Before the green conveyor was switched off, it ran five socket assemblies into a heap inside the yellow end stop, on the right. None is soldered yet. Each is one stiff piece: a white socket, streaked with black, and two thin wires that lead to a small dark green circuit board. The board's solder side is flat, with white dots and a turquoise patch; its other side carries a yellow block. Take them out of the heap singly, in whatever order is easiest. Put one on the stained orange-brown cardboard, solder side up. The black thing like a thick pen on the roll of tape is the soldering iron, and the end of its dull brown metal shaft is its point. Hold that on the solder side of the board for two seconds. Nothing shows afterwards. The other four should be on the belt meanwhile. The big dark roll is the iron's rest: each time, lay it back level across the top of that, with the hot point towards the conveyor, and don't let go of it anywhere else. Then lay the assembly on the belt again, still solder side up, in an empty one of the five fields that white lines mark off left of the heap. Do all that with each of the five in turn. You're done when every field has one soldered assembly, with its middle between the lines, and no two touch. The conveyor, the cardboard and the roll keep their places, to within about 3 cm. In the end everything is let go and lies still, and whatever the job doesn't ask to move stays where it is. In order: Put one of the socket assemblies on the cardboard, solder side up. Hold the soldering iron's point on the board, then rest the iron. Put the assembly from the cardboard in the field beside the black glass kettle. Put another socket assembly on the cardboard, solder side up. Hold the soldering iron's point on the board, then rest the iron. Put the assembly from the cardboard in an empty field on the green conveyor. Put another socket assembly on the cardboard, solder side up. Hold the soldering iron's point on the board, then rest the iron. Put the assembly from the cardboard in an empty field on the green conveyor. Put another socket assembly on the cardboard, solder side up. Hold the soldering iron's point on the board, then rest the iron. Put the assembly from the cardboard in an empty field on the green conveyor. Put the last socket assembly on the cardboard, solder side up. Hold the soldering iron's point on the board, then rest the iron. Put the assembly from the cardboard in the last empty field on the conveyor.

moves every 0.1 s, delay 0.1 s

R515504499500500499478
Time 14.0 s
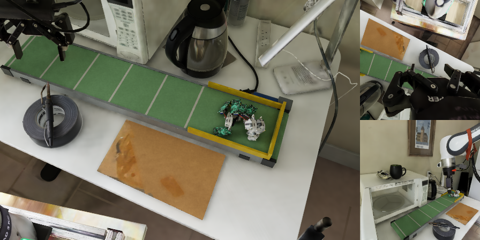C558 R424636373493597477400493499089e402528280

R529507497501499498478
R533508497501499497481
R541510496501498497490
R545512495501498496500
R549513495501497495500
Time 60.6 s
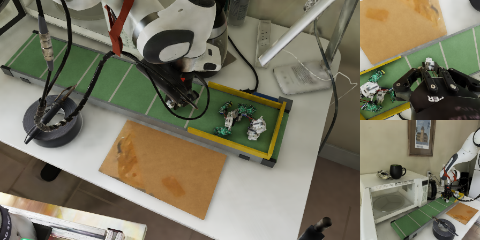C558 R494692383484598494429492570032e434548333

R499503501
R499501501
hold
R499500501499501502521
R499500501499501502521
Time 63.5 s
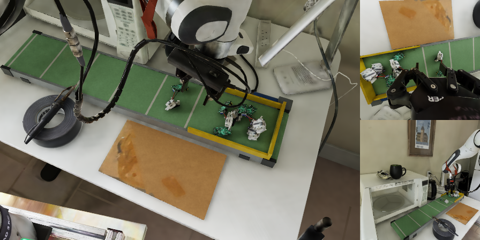C558 R512678378481597488415489551066e440550330

R540498489497480501500
R543497489497479502500
R545496488498477502500
R540497490498479502500
R543496490498479502500
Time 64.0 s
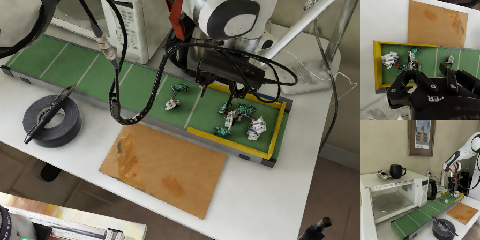C558 R526675374482597482405488529066e446555332

R545495489498477502500
R540496492498480502500
R540497492498480502500
R537498493498481502500
R535498494498482502500
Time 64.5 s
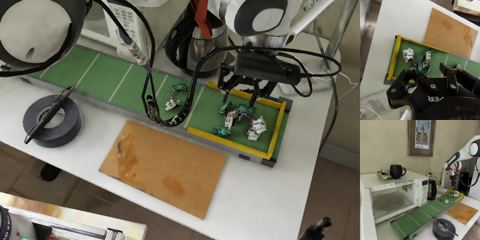C558 R539672370485596476401486508066e452561332

R531499495498484502500
R523500497499488501500
R519501497499490501500
R517500497499491501500
R516500497499491501500
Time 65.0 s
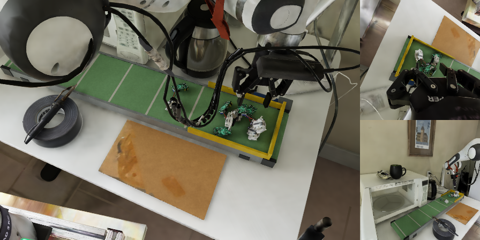C558 R546671368486595474401484496066e456566332

R515500498499491501500
R514500498499491501500
R514500497499492501500
R514500497499492500500
R512501498499493500500
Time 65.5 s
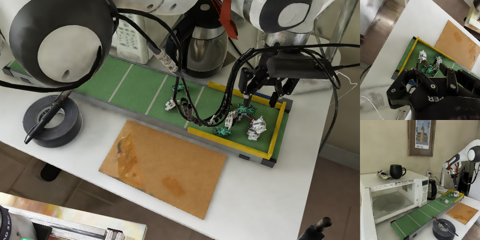C558 R550670367487595472402484490066e458569332

R508502499499495500500
R505502500499496500500
R504502500499496500500
R504502499499496500500
R504502499499496501500
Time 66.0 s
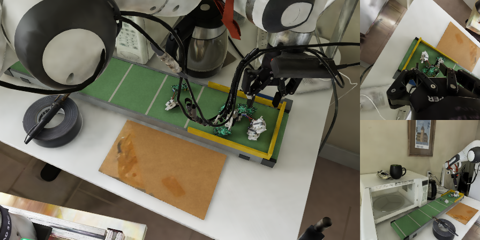C558 R552670367488595472402484488066e459570332

R503502499
R503501500
R502501500
hold
hold
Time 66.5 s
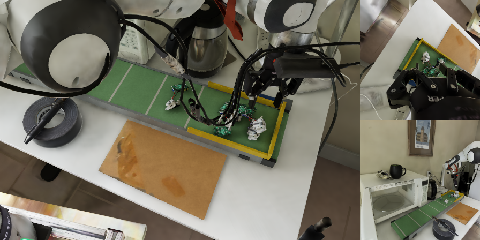C558 R553671366488595471403483485066e460571332

hold
hold
hold
R499514497501500500486
R499529494501500500486
R500528494501500500489
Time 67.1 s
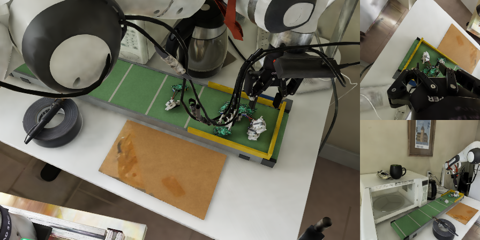C558 R552672366487595470403482485054e460572333

R500533494
R500532495
R499529496
R499526496
R499517497
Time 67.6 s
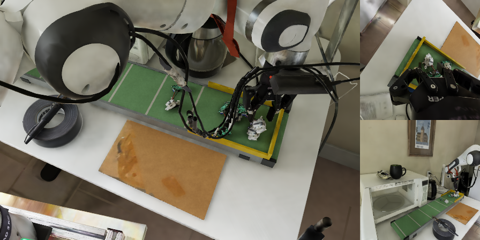C558 R552684363486594470403481485052e462575333

R499509499
R500504500502500498460
R500502501502500498460
R500501501502500498460
R499501501502500498461
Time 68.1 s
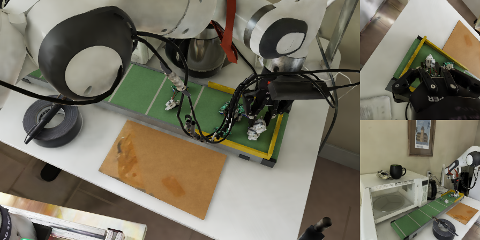C558 R552686363487594470403482485033e462576333

R498501501502500499468
R497500500501500499468
R497499500501500500468
R497499500
R497499500
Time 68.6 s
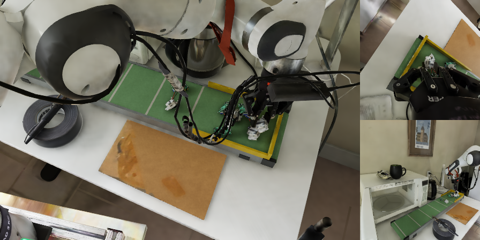C558 R553686363489595471403484484033e462575333

R497499500
R498499500
R497489497
R495480493
R495464493
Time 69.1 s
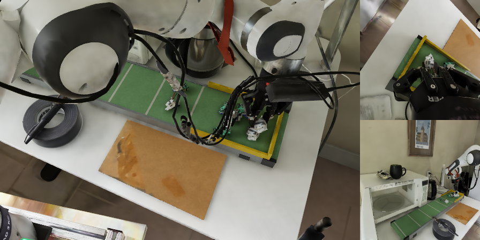C558 R551685363488595471403483484033e461573332

R496451494
R497459495
R497472495
R498487494
R498497494
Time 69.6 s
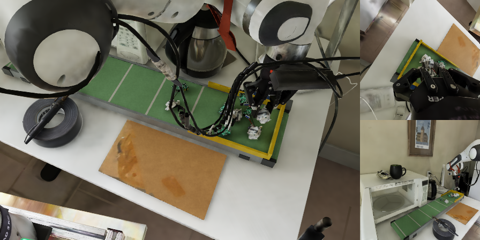C558 R551673363489596474403484484032e458567330

R499500494497500501490
R501499496
R503498498
R504498499
R504498500
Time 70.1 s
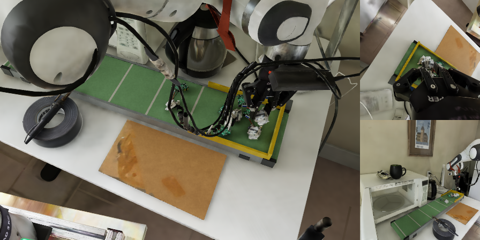C558 R549673361487595472403483484032e458566330

R504499501
R504499502
R503501502
R503502501
R502503500
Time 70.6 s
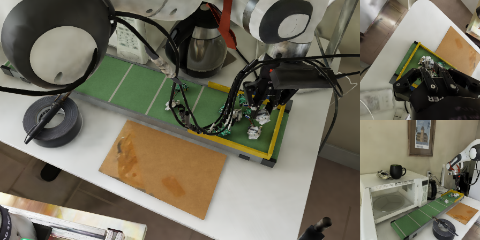C558 R550672361488595471403483484032e458566330

R501502500
hold
hold
hold
hold
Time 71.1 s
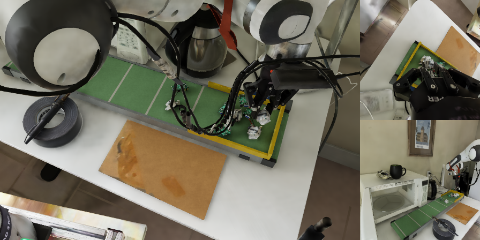C558 R551673361488595471403483484032e458566330

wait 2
R485503496501504499490
R471506492502508498490
R468506491502509498490
R458505490503510497490
R452503489504512496490
R445504488505514496490
R453501490505511497490
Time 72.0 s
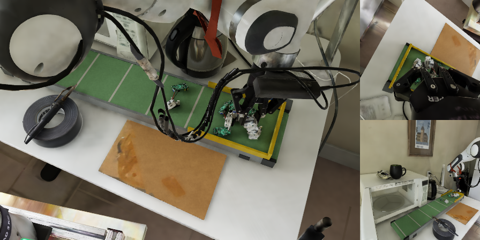C558 R540677357487595472401485495032e453560329

R451502490505512497490
R449502490506513496490
R445505489506515496490
R454503492506512497490
R452502492506513497490
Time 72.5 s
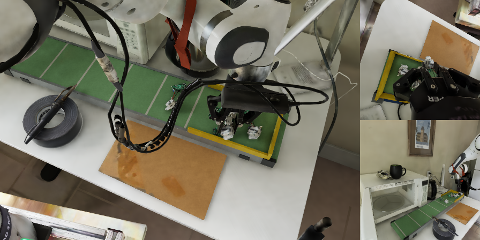C558 R526680353486596475401487507032e446551325

R451502492506514496490
R446504490507515495490
R455502493506512496490
R453501492506513496490
R452501491506514496490
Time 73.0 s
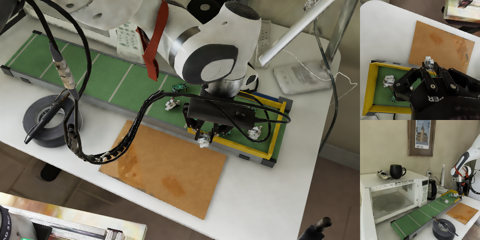C558 R512683349486597479402490519032e439544321

R447503490507515496490
R457501492506512497490
R455501492506513496490
R454501492507514496490
R449503491507516495490
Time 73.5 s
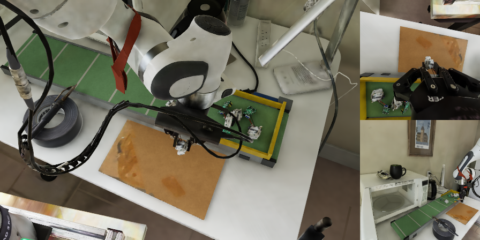C558 R499685346486598483405492532032e433539316

R458501493506513496490
R458505493506513496490
R459510493506514496490
R459514492506514496490
R464512493506512496490
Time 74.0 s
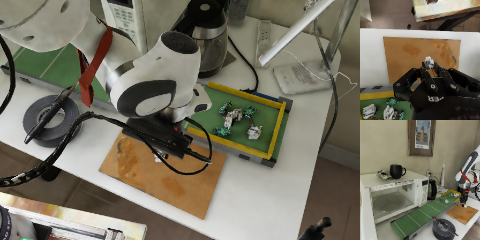C558 R485690342487598487410494544032e429536313

R472513496505511497490
R480512500505510497490
R485512502505509497490
R489513502504508497490
R491513501503506497490
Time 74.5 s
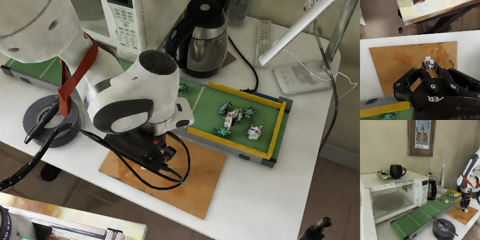C558 R478696341488599492414494551032e429536314

R494510500502505497490
R496509500502504498490
R498509501502504498490
R498510501502503498490
R499511501502503498490
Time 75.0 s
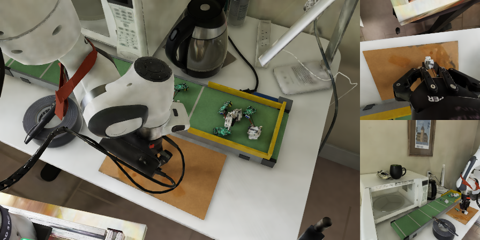C558 R476699341488599492415494553032e430537316

R500509500502502498490
R501506500502502498490
R502503500503502498490
R502501501503502498490
R502500501503502498490
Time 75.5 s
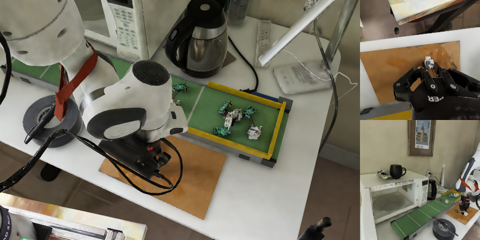C558 R476701340488599492416495553032e431539318

R502500501503502498522
R501500500502501499522
R499500499501501499522
R498500498500500500515
R498500499500500500507
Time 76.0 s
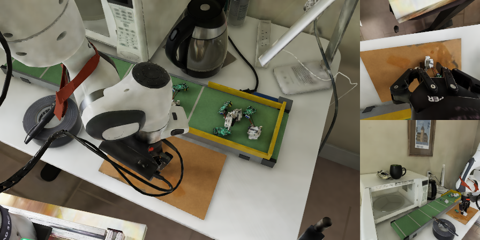C558 R477701341490599494416495555054e431538318

hold
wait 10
R496485503
R492470506
R479465512499499500492
R466463515498499500492
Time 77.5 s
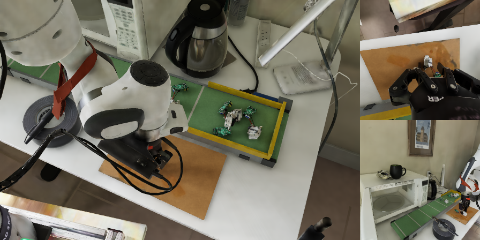C558 R476698343490599494416495554053e428537315

R457467517498499501494
R452475517497499501500
R452481516497499500500
R453485516497499500500
R453487516496499500500
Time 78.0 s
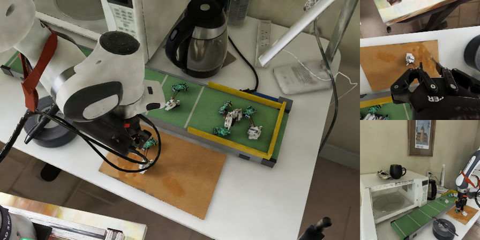C558 R461689351491599494414495551046e418531308

R453488516496499500500
R454488516496499500500
R455488517496499499500
R455487517496498499500
R456487516496498499500
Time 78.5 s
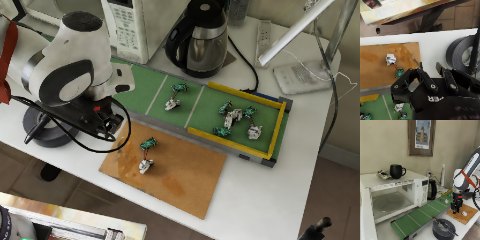C558 R444686359490599492413496549046e412530305

R456488516496499499500
R456488516496499499500
R456489516496499499500
R455488517496499499500
R458489518496500499500
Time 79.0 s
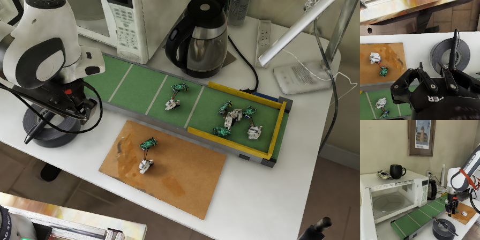C558 R428683367492599489411497545046e408529303

R463489517496500500500
R469491515496501500500
R479493510496502500500
R482494508496502500500
R484495507497502500500
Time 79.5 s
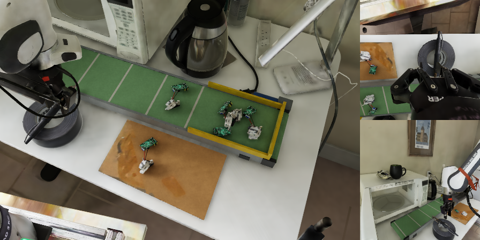C558 R418680372493599488410499543046e405529303

R484496507497502500500
R484496506497502501500
R485496506496502501500
R486496505496502501500
R486497506497502500500
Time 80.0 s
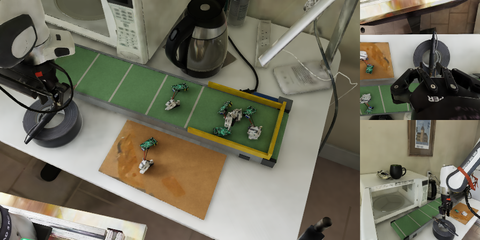C558 R414679374493599487410499543046e404529303

R486498505497502500500
R488499504497502500500
R491499502497502500500
R493499502497502500500
R495499501497502500500
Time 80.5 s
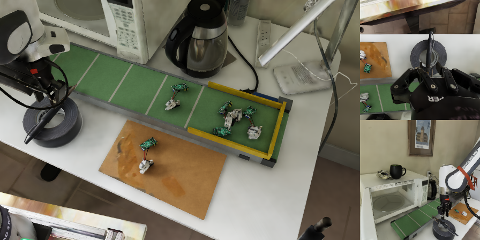C558 R412679375493599487409499542046e404529303

R495500501497502500500
R495500501496502500500
R495500501497502500500
R497501502
R499502501
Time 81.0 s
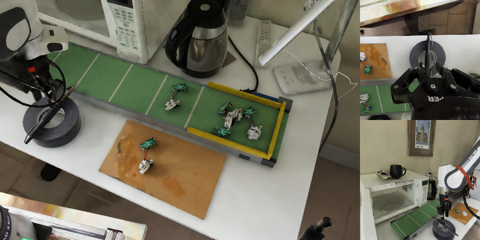C558 R410678375493599485410500544046e404529303

R501502500
R502502499
R502501499
R502500500
R502499500
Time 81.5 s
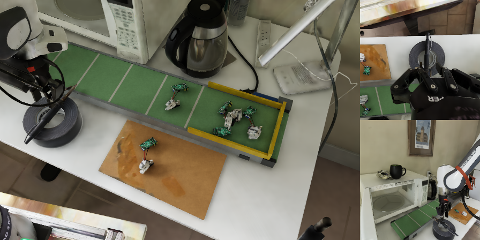C558 R410679375492598484411500545046e404529306

R502499500
R502499500
R502499499
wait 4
R500512497
R498526495
R498533495
R497538495
R497535496
R496531498
R497522499
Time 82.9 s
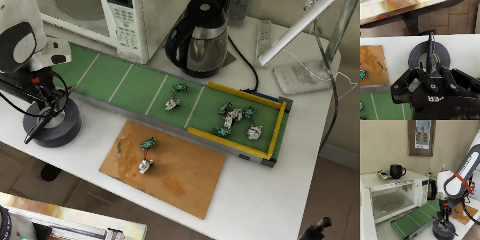C558 R410689373492598483411501545046e406531313

R497514500
R498508502502500500460
R498504503502500500460
R498503503502500500460
R498503501501500500467
